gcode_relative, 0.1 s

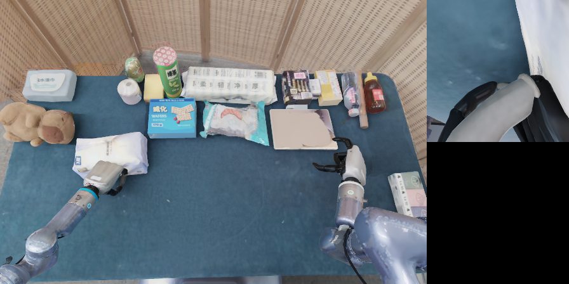R 499 -336 120, 59 66 -46, 78 -62 9, 93, tips -34 79 130, -50 158 131, -43 84 83, -61 79 76, -72 80 61. L 402 293 11, -18 -40 -90, 97 -20 -11, 0, tips 10 101 104, 33 111 136, 29 76 82, 46 82 73, 59 83 56. Camera 236 -5 874, 36 0 -93, 2 -100 1

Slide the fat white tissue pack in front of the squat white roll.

T1 G91 G1 X0.0 Y0.0 Z0.0 A0.0 B0.0 C0.0 S96.8
T2 G91 G1 X11.2 Y3.7 Z0.3 A0.0 B0.1 C-1.0 S0.0
